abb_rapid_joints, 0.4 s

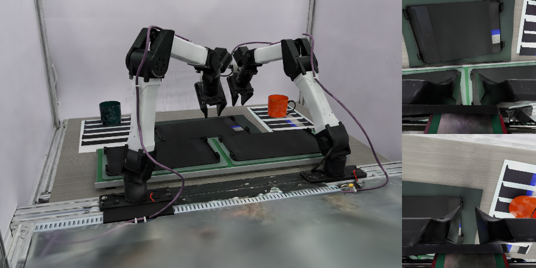R joints 14 132 115 -35 5 6, 559 -179 85, 62 8 -78, 11 -99 -1, 38. L joints -49 101 81 -36 -24 -42, 316 4 134, 64 -14 -76, -5 -99 14, 38. Camera -914 343 565, 90 -22 -38, -24 -97 0
T_ROB_R: MoveAbsJ [13.6,131.8,115.4,-35.4,4.6,5.9], vmax, fine, tool0;
T_ROB_R: g_MoveTo 37.7;
T_ROB_L: MoveAbsJ [-49.3,101.0,80.8,-35.7,-23.6,-42.2], vmax, fine, tool0;
T_ROB_L: g_MoveTo 38.2;

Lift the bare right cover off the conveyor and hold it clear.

T_ROB_L: MoveAbsJ [-53.6,103.7,81.2,-38.0,-27.2,-47.1], vmax, fine, tool0;
T_ROB_L: g_MoveTo 38.4;
